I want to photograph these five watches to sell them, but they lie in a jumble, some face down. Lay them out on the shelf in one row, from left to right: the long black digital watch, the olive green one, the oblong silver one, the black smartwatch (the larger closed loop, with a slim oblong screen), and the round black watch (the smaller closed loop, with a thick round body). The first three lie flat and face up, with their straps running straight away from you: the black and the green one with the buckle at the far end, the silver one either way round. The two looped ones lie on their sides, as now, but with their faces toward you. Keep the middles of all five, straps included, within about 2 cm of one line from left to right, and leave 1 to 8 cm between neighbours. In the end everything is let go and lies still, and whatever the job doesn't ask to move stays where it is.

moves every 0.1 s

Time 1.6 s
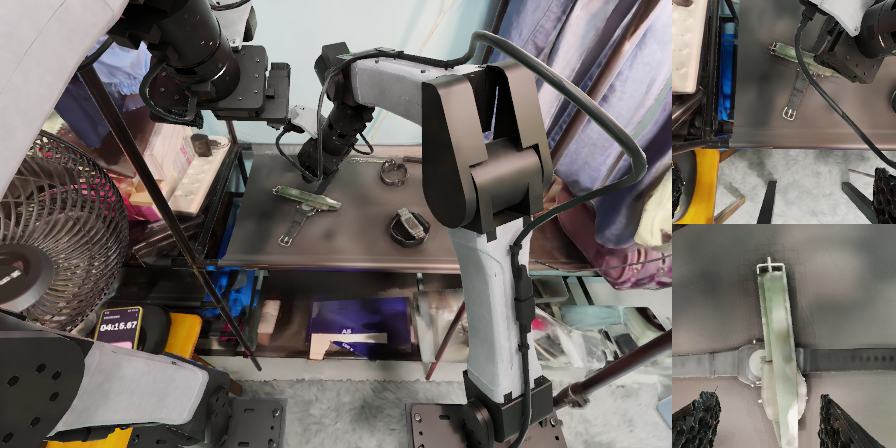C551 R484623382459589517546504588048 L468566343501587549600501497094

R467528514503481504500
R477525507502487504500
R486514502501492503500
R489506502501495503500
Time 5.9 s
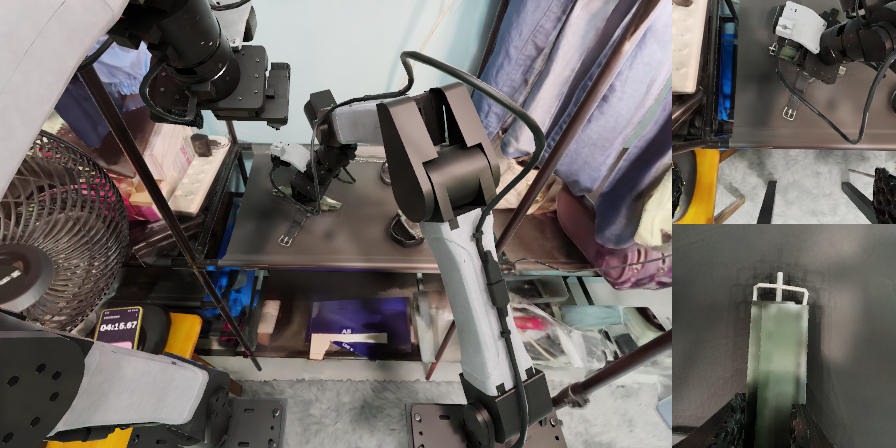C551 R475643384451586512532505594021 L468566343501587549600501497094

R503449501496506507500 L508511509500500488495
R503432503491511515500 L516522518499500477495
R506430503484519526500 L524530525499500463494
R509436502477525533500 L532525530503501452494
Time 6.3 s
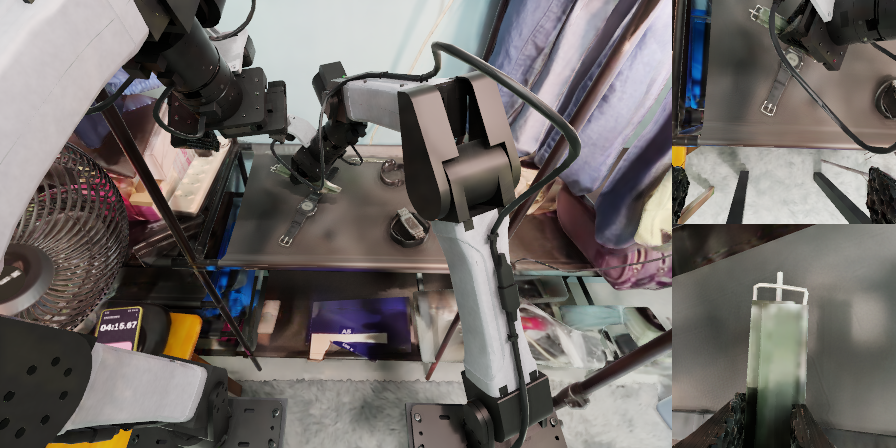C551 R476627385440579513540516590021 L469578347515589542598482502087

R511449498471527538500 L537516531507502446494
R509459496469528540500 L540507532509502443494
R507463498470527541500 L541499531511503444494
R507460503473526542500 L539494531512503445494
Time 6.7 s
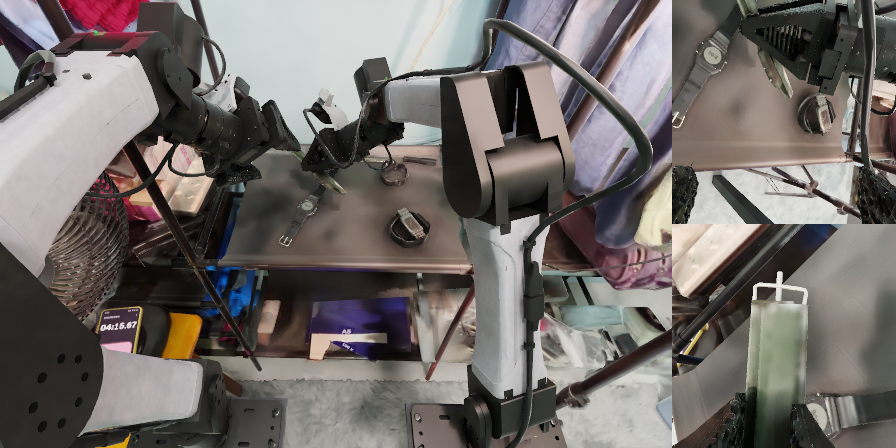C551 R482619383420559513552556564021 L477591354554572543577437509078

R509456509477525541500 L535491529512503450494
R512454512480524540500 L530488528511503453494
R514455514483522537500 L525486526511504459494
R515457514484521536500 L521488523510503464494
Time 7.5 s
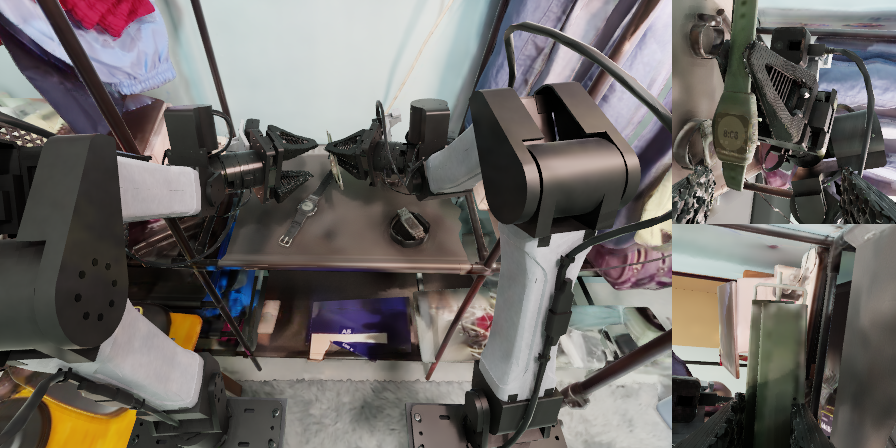C551 R494609384410515540518598503021 L488601366585521549519402510062

R527454514494518525500 L514489513509503479500
R517462512499512516500 L515490512509503480500
R509470509503508509500 L512486506510503486500
R506479507504506506500 L508481501510503491500
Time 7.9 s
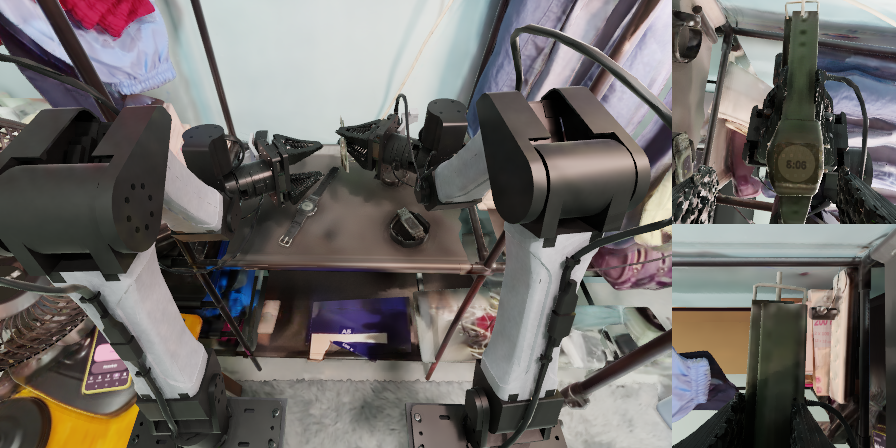C551 R498602386412505547503600496021 L491604371587507549502401510060

R506485507504506504500 L504477497510503496500
R506488507503506503500 L504483497508503498500
R505491505503505502500 L504490496505502499500
R504494504502503501500 L503491497505502499500
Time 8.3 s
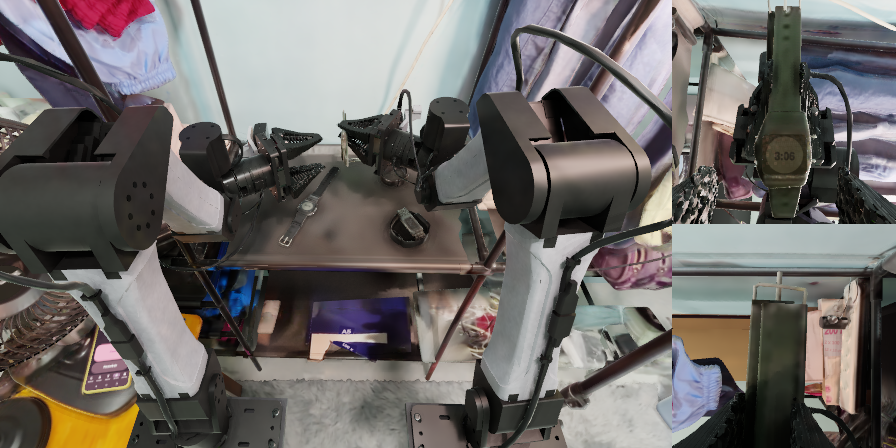C551 R499600387414501551500600497021 L491601371587502549500400504060

R503496502 L503494497504502500500
R502498501 L502496498
L501499498
hold
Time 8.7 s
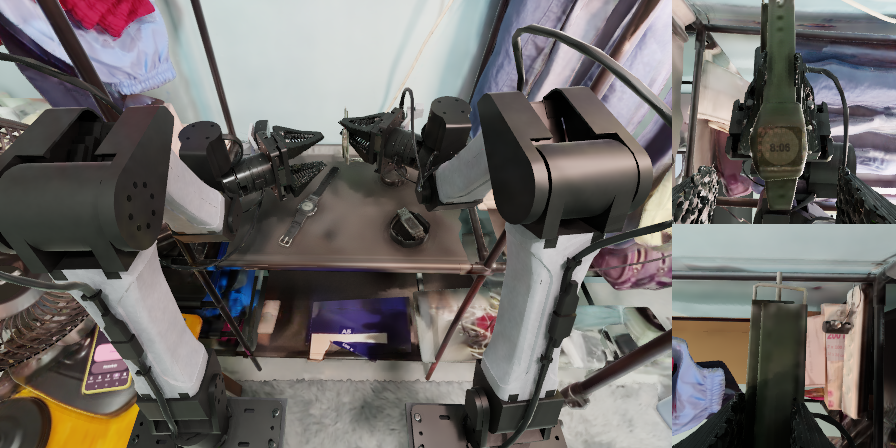C551 R499599387414501552500600498021 L492600370588501548500400502060

hold
hold
L513500505500501497500
L527499509500502493500
L531500514500501494500
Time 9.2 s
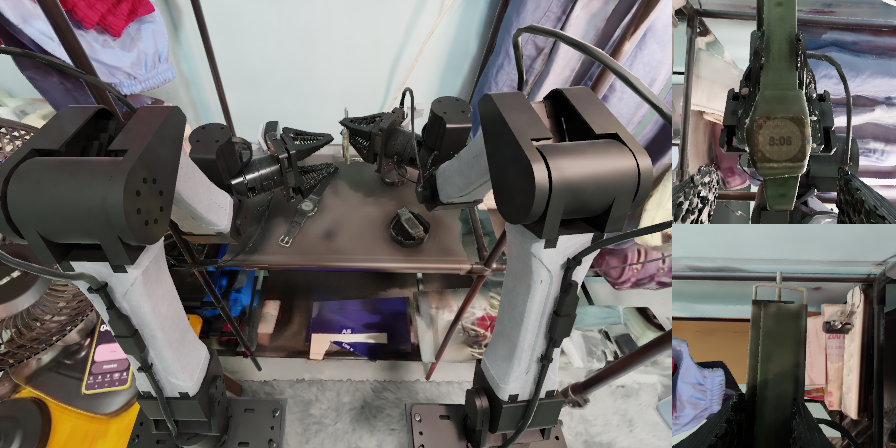C551 R499599388414500552500600499021 L498600369591499542497400502060

L525498520499498495500
L510491522501494497500
L502491520502493498500
L497497517500493498495
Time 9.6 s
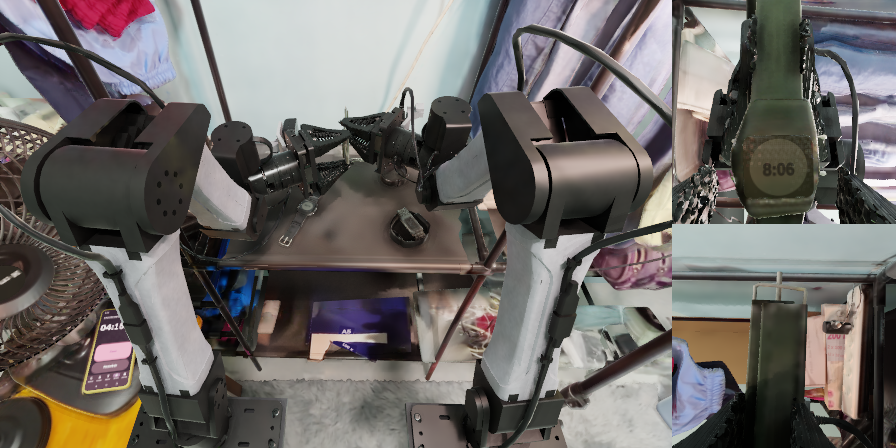C551 R499599388414500552500600499021 L503599371591496542495400502059

L498500514499495499495
L498500513499495499493
L498500513499496499493
L498500513499496499493
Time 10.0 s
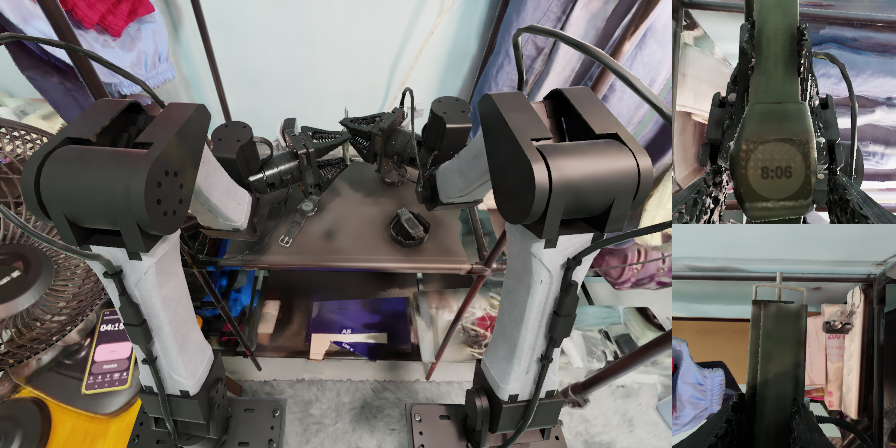C551 R499599388414500552500600499021 L503599371591496542495400501049

L498500513499496499493
L498501510499496499493
L498502506499497499493
L499501503500498500493
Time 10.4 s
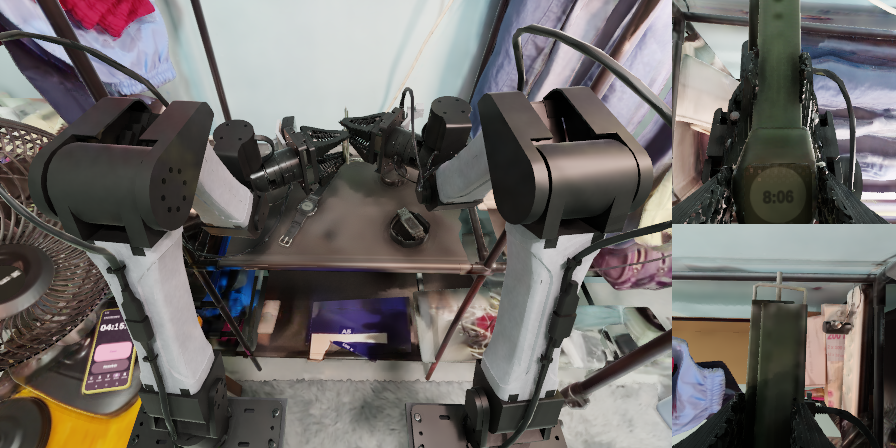C551 R499599388414500552500600499021 L503599374589496545494400502041

L500500501500500500493
L500499501501500500493
L500499501501500500495
L500499500500500500495
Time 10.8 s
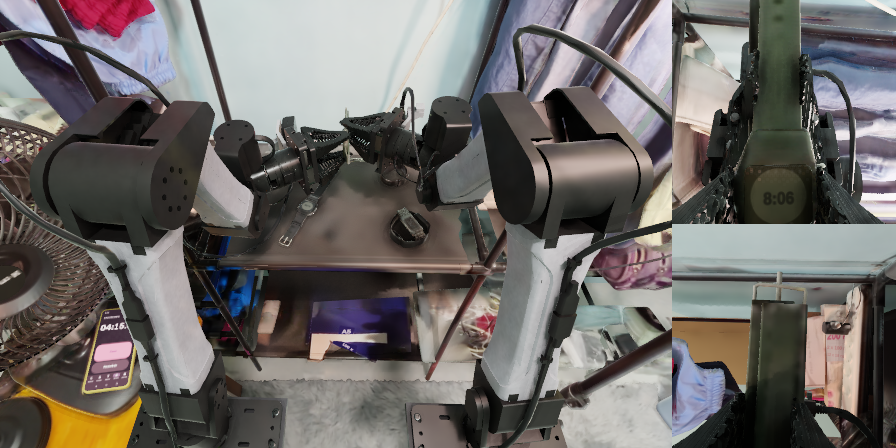C551 R500599388415501552500600498021 L503599374589496545494400502038

L499499500500500500506
hold
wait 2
R499500500500500500529
R499500500500500500529
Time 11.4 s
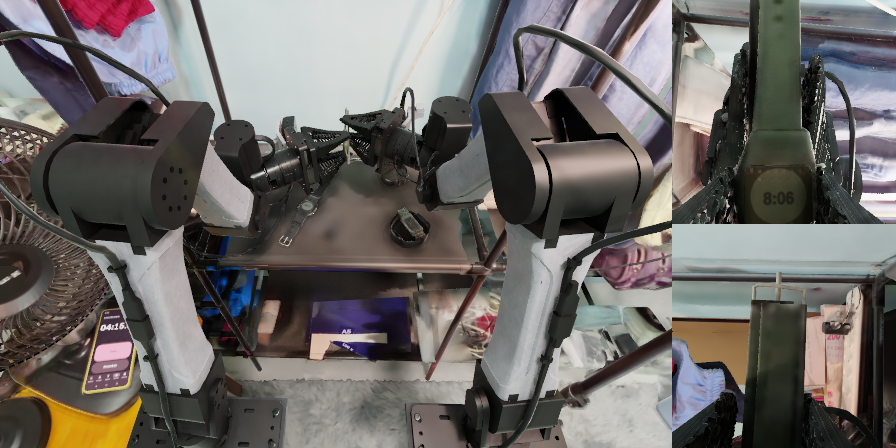C551 R500599388415501552500600498041 L503599374589496545494400502038

R499500500500500500517
hold
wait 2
R509503490499500497500 L489503496500500503500
R518506479498500494500 L478506493501500506500
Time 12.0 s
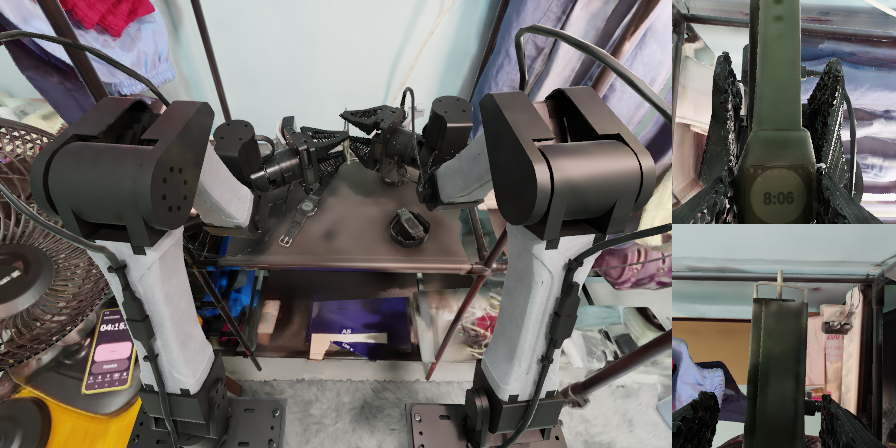C551 R500599387415502552501600499049 L502600375589496546495400502038

R518509476496500487500 L473510493501500513500
R514514478494500482500 L472513491501501519500
R506520481491499477500 L478516488500504523500
R504528482487500473500 L483520489499505525500
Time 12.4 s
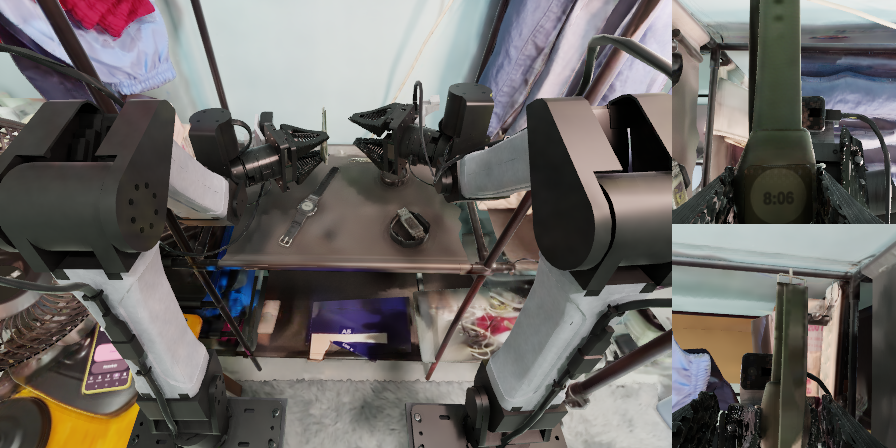C551 R505596380416515553517599498049 L492601376586509550511401499038

R503532484485501468500 L483524491498505527500
R505531484484502464500 L481527490497505529500
R503533479482502457500 L476530491497504536500
R504537474480502452500 L470533491497502542500
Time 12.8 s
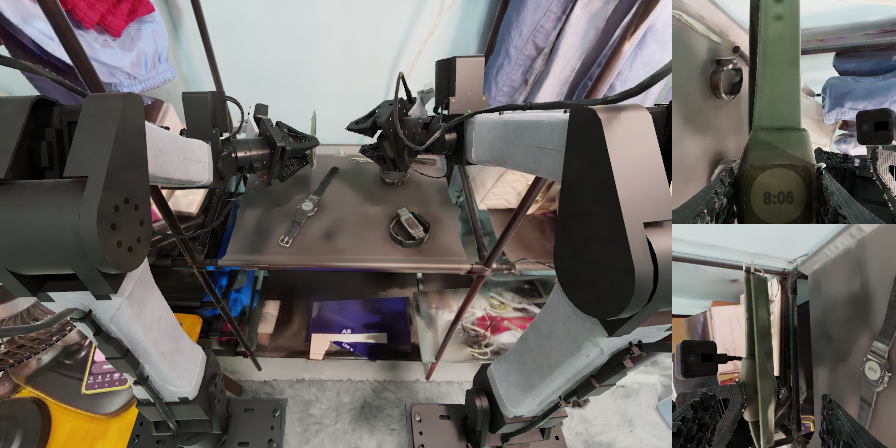C551 R505598378426542552543590490049 L488605378582529549534406498038

R508539470478503447500 L466536490497502549500
R513540466477504443500 L462539488497502554500
R517541463477505441505 L461543488496502557500
R521545462477506440505 L461544488496502559500
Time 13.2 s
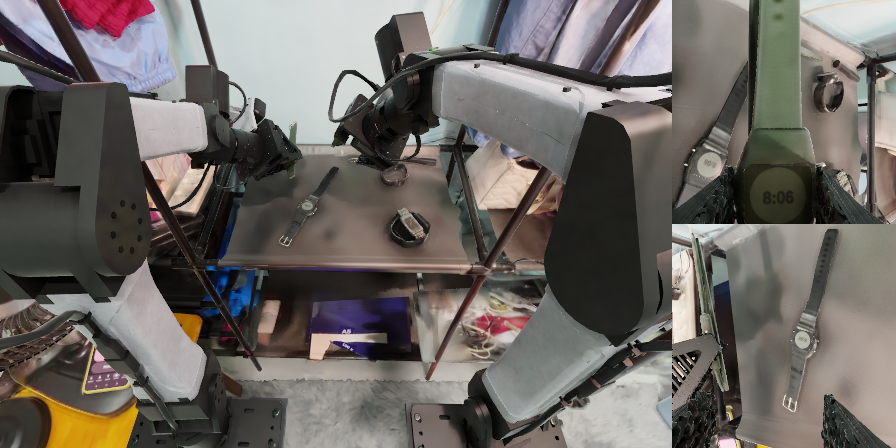C551 R501601370460580544583553481052 L476614380553567551579438499038

R525546470480506454500 L466550488496502559500
R528539479484506468500 L465554490497501560500
R526527488489506481500 L468559492497500549500
R519517497494505488500 L471565491496499540500
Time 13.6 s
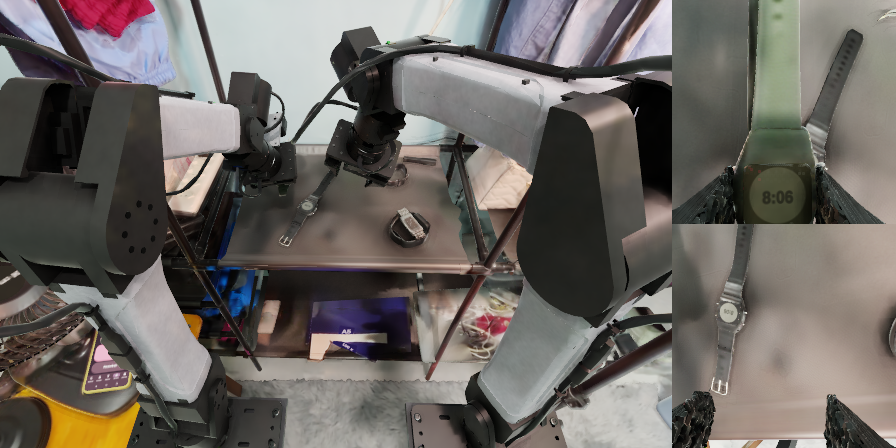C551 R504608363485592535593525475053 L471627379515585551599485496038

R512514500495503492500 L476560491496499526500
R509514500495503494500 L483548494498500515500
R506512500496502496500 L490532498500500508500
R504508499497502497500 L496525499501501504500
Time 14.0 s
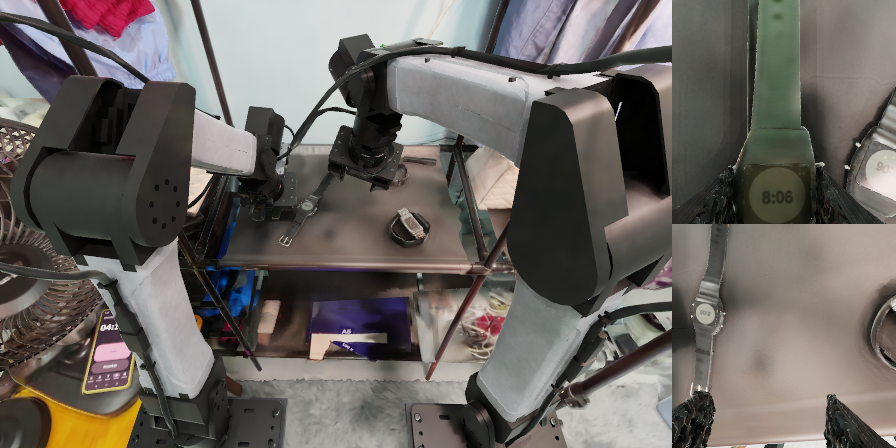C551 R506611363491594532594519473053 L466640378501587549600500498038

R502503500 L497519498500501503500
L498516494499501503500
L498513493498501502500
L498513491497501502500
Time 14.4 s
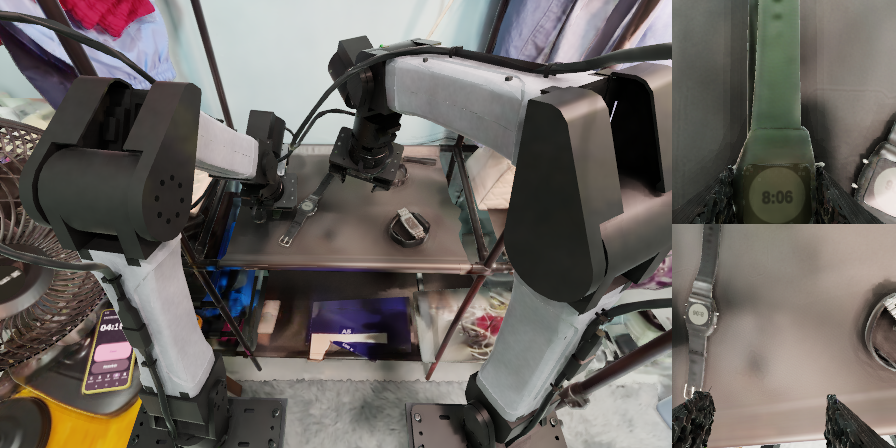C551 R507612363492595531594517472053 L466641380500586551600501498038

L499513490497502502500
L499514489496502502500
L499512491497501502500
L500508494
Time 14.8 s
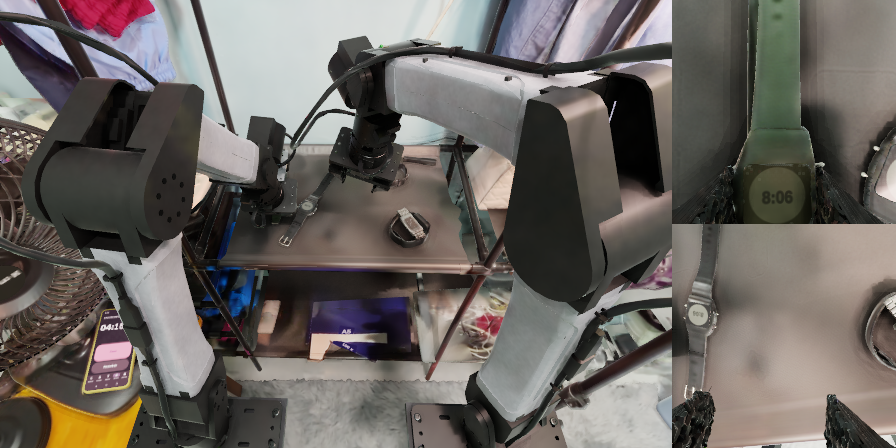C551 R507612363492595531594517471053 L465644378500587549600502497038

L500503497
hold
hold
hold
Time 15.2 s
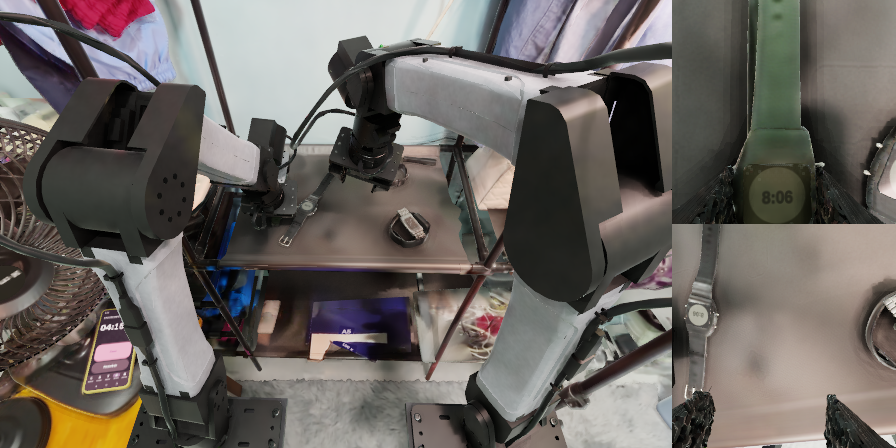C551 R507612363492595531594517471053 L466644378499587549600502497038

L500501499499500500514
L500500499499500500512
L500501499499500500507
hold
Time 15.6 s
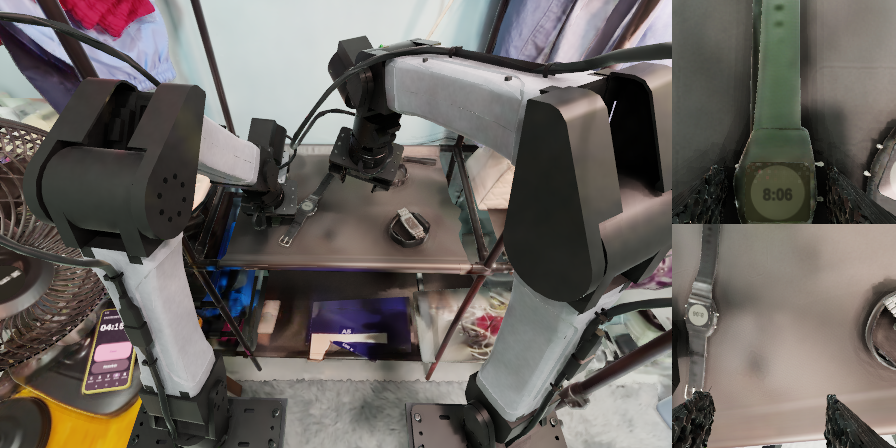C551 R507612363492595531594517471053 L465644378499587549600503497050

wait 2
L500484498
L500467498
L498445488
L497423481
L494413470503500498508
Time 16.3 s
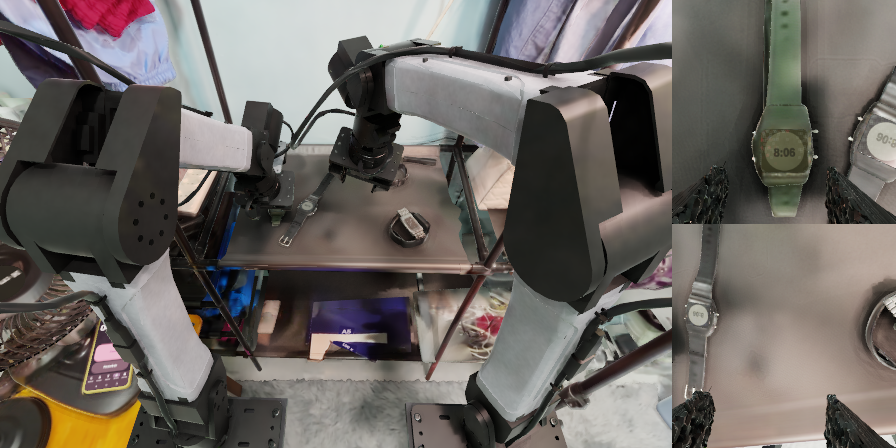C551 R507612363492595531594517471053 L465632374499588548600503497051

L492416460502500498508
R489506507498501500500 L490428449499500498509
R477513514496503498500 L490436443496500498500
R468519518493505497500 L490438442496500497506
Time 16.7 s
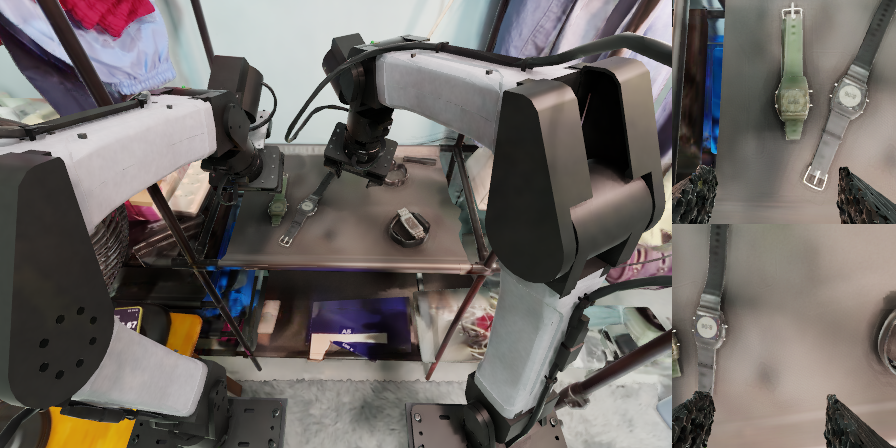C551 R503614368492595530593517469053 L462610361499586550600503497061

R467523514491507495500 L490438442497500497500
R470520509490507494500 L491445447497500497500
R476518506491508493500 L491453452497500497500
R482516503491508493500 L495471465496500497500
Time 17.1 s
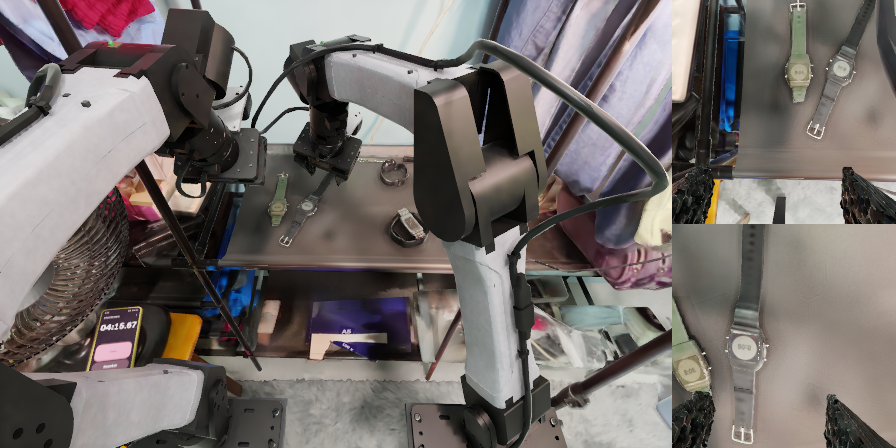C551 R491620376495597524592514463053 L460593349499586551600503498064

R485517500490508492500 L497484477497500497500
R487518499490507492500 L499491485498501497500
R487519498491506492500 L500491491500501497500
R489522494491505492500 L500489494501500497500
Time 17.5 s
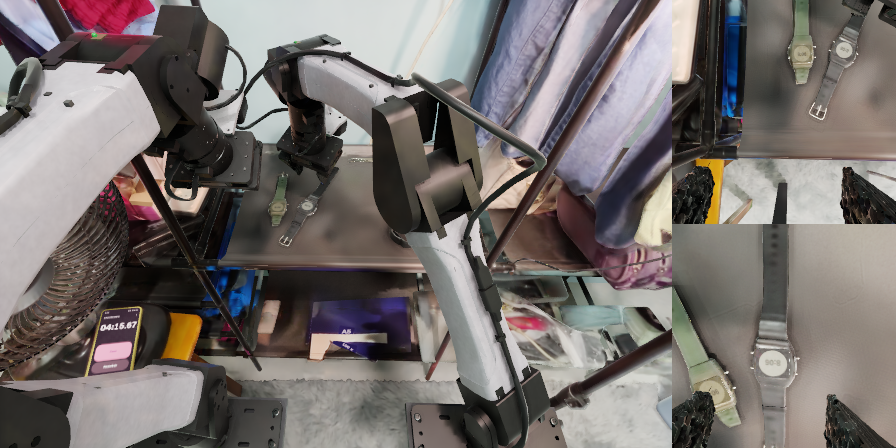C551 R484624380499598519589509456053 L459593345499588547600503497064

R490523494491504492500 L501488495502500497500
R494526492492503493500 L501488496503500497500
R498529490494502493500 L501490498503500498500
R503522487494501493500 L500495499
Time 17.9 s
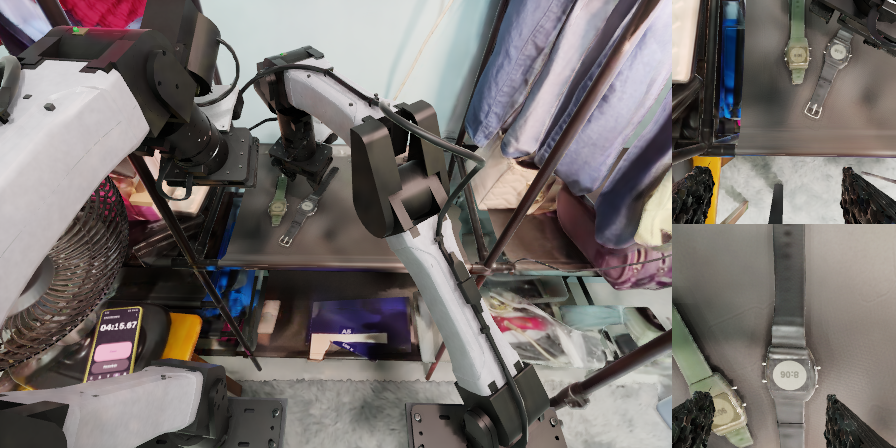C551 R481630382502599515588505453053 L459590344501587549600501497064

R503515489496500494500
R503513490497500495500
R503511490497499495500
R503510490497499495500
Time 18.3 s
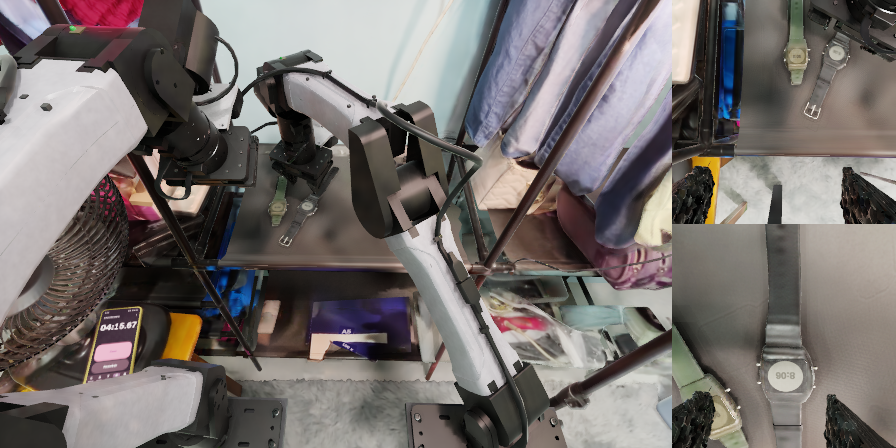C551 R481631381503599513588504452053 L459590344501587549600500497064

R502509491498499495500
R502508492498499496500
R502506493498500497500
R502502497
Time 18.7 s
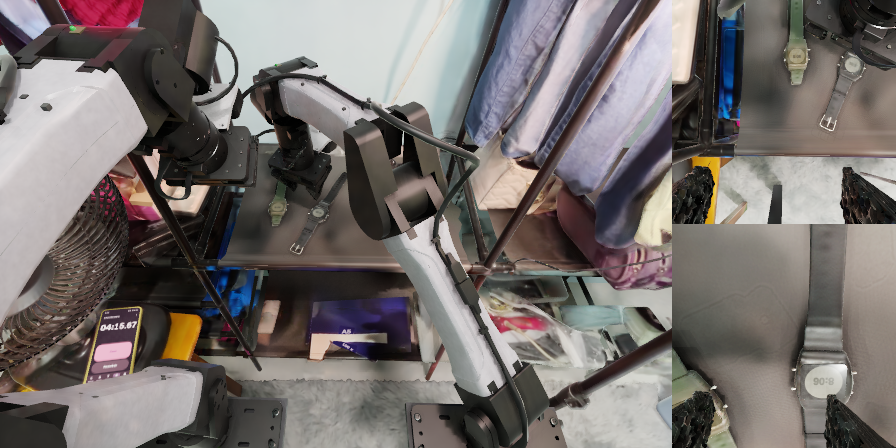C551 R481633379506599512588500453053 L459590344501587549600500497064

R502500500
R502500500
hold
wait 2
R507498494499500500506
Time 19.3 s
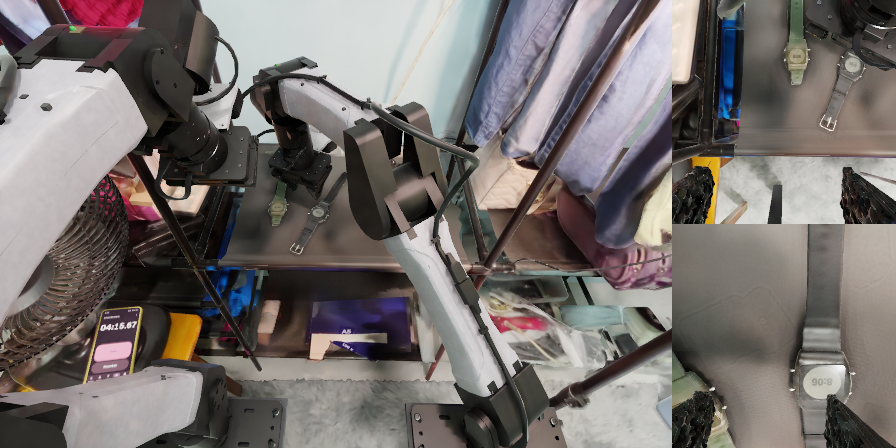C551 R482634379507599511588500453055 L459590344501587549600500497064

R513497489500499500506
R516496486501499501506
R512482493506499504500
R501471507511498508500
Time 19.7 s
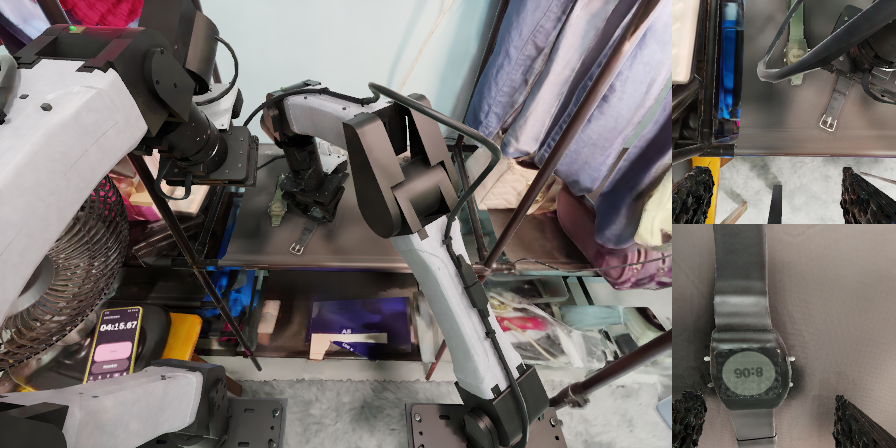C551 R488640369513599503588490453061 L459590344501587549600500497064

R496471514511498508500
R495476515509499507500
R497481512507499505500
R498481511506499505500
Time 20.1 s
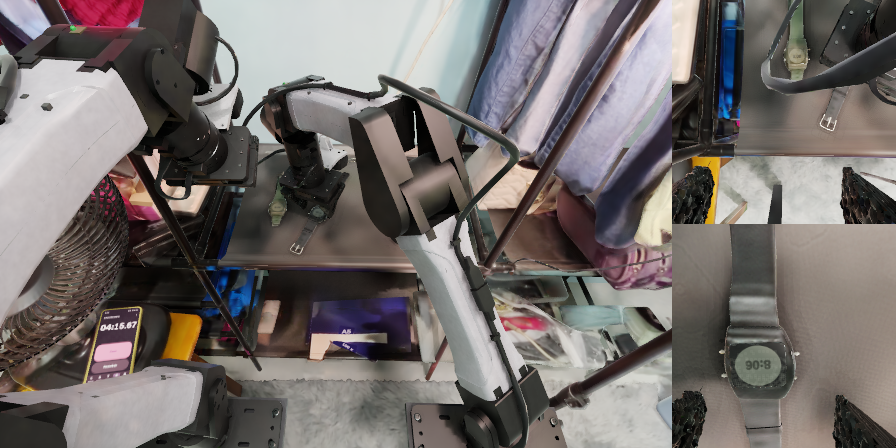C551 R487638371510599506588494453061 L459590344501587549600500497064

R498482510506499505500
R498483509505499504500
R498486506504499503500
R497493502502499502500
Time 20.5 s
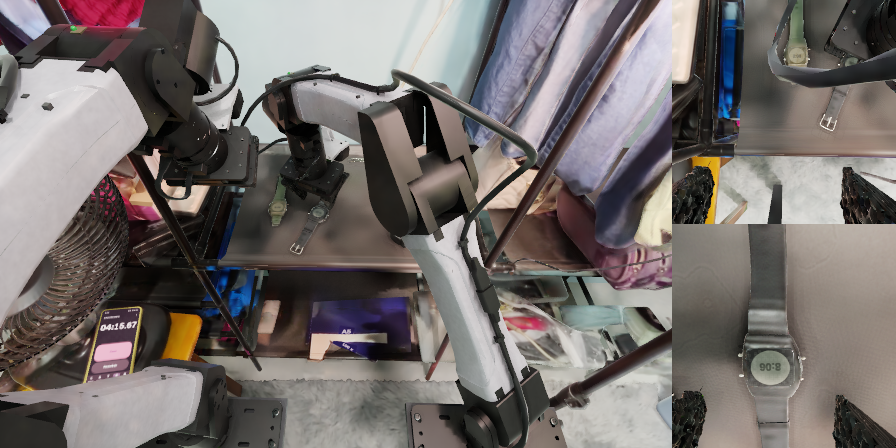C551 R487634373507599511588499453061 L459590344501587549600500497064

R497498501
R498501500
R499501499
R499501499
R499501499
R499501499
R499501499
R499501499
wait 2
R499513502
R500526504
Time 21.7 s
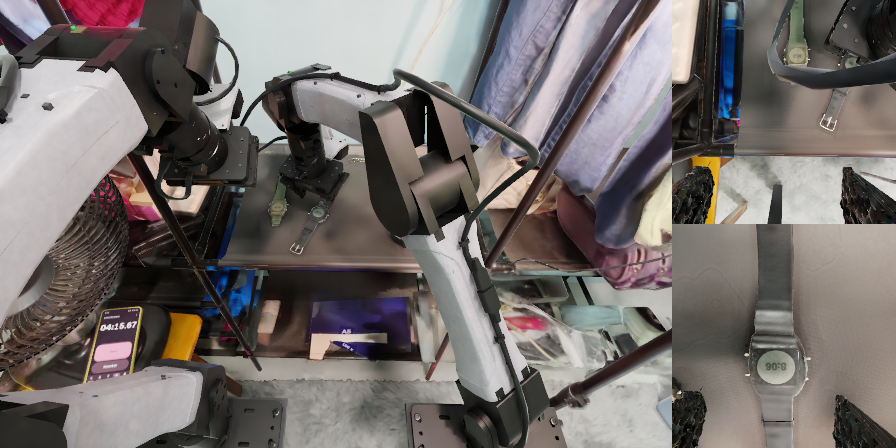C551 R487634374506599512589500454061 L459590344501587549600500497064

R501533503
R502537501
R502531500
R503526499
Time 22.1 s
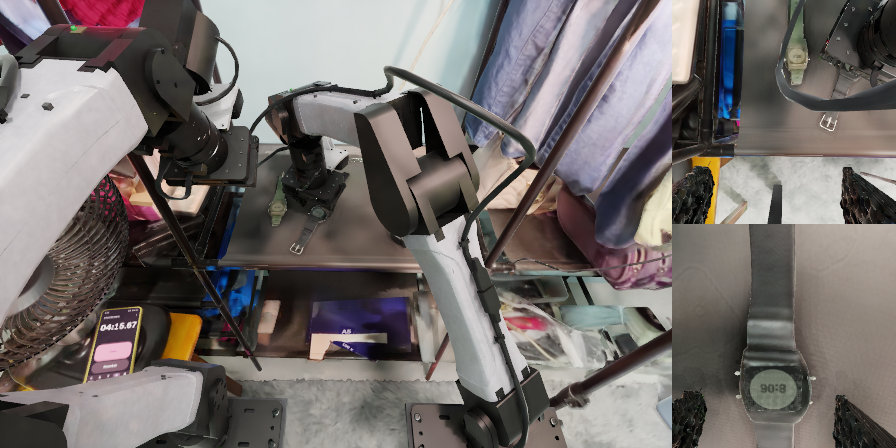C551 R487640373505599513589501454061 L459590344501587549600500497064

R502520499499501499495
R502515500499501499495
R502512500499501499494
R503512499498501499494
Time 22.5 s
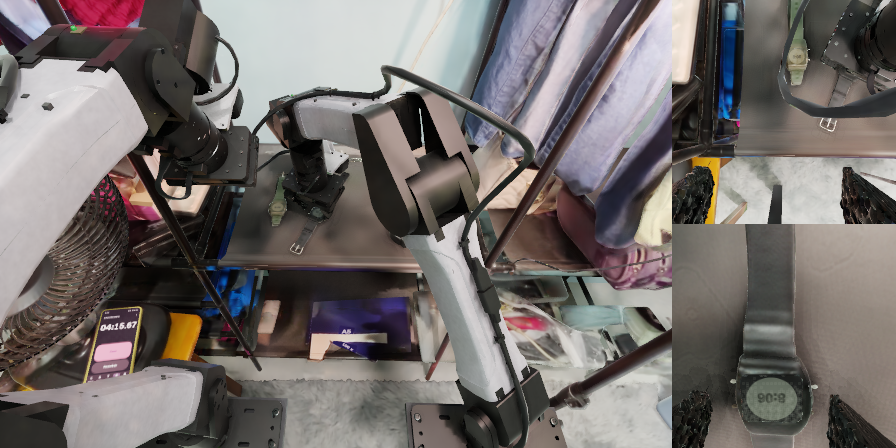C551 R487642373505599513589502454055 L459590344501587549600500497064

R503512498498501499494
R503512498498501499494
R503511498498501499494
R503509499498500499494
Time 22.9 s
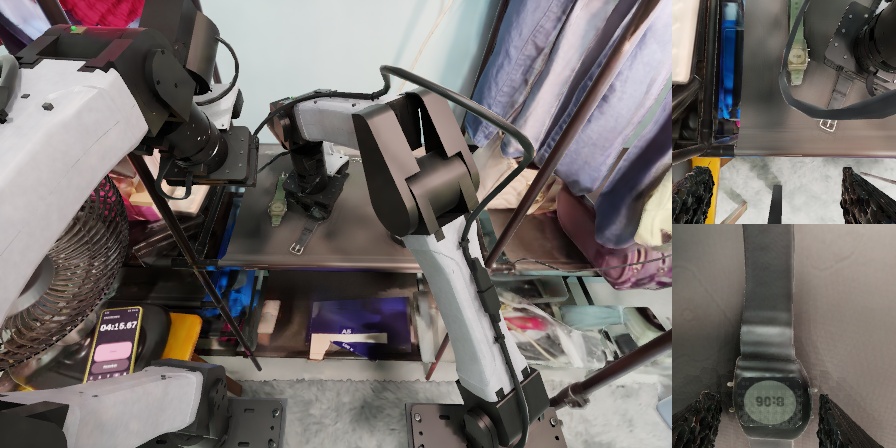C551 R487642373505599513589501454046 L459590344501587549600500497064

R503508499498500499494
R502508499498500499494
R501507498498500499494
R500504499499500499494
